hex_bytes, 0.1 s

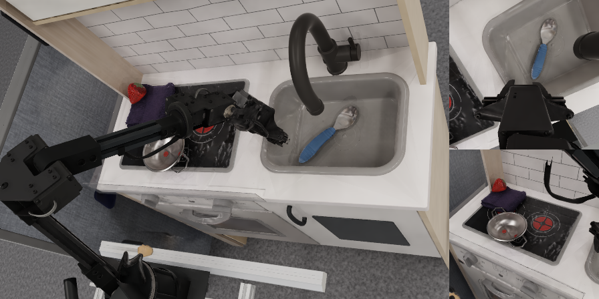R -263 664 360, 9 99 14, 78 2 -63, 31. Camera 764, -43 80 42, 88 47 0

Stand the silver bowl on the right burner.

7D277E7E88437CE73B778
